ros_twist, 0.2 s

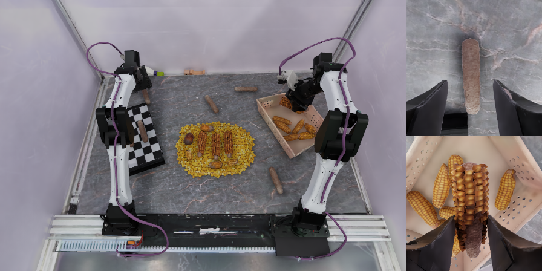R 457 -338 126, 27 37 -89, 88 -47 7, 38. L 615 331 61, 58 14 -80, 34 -94 8, 51. Camera -153 0 959, 49 4 -87, 1 -100 -4

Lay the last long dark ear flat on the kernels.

right_twist: {linear: {x: -0.074, y: 0.119, z: 0.029}, angular: {x: 0.03, y: -0.03, z: -0.46}}
right_gripper: {position: 0.019}
left_twist: {linear: {x: 0.000, y: 0.000, z: 0.000}, angular: {x: 0.00, y: 0.00, z: 0.00}}
left_gripper: {position: 0.051}
